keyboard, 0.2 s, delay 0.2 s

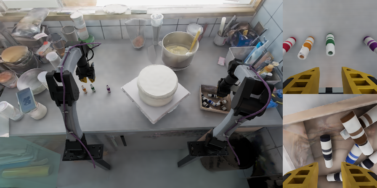R 481 810 504, 1 100 5, -30 5 -95, 27. L -318 762 560, 1 99 -12, 100 0 4, 27. Camera 882, 0 85 52, 100 0 0

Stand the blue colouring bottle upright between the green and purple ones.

R> a7 f3 s5 k1 e5 x1 L> x1
